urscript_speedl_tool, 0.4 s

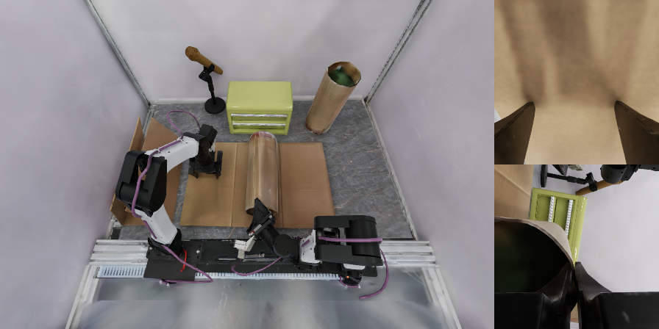R 8 732 258, -62 4 78, -16 -98 -8, 5. L -195 830 420, -5 98 17, 100 5 -4, 78. Camera 853, -3 87 49, 100 3 0

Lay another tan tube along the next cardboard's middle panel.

speedl(in_tool([0.000, 0.004, -0.002, 0.00, -0.02, 0.01]), a=5) # right
rq_move(135) # right
speedl(in_tool([-0.004, -0.003, -0.022, 0.01, -0.04, 0.00]), a=5) # left
rq_move(16) # left
